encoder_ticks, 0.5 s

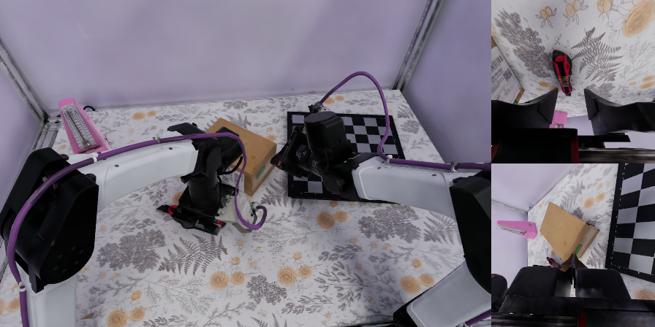R joints 23 90 47 11 0 44, 390 -111 123, 79 34 -51, -4 -80 -60, 0. L joints -43 115 88 -63 0 74, 297 82 63, 0 1 -100, -89 45 0, 57. Camera -105 -3 718, 63 -5 -77, -9 -100 -1
2309,3069,2586,2171,2043,2544,0,1557,3362,3052,1326,2047,2889,57

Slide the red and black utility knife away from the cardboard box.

2309,3069,2586,2171,2043,2544,0,1602,3414,3048,1387,2049,2932,56
